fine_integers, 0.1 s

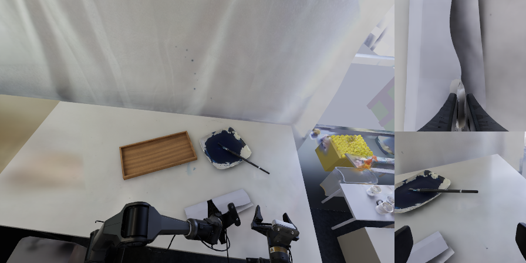R 179 -306 156, 96 -6 -28, -10 -98 -15, 100. L 177 -118 37, 45 -16 -88, -84 -42 -35, 8. Camera -81 -26 922, 63 4 -78, 10 -99 3
17943,-30600,15550,-24535,2663,-18531,9980,17657,-11776,3677,-24422,16243,-7217,825

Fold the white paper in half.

17944,-30602,15555,-24536,2660,-18534,9980,17365,-12361,4179,-25098,16117,-7425,0
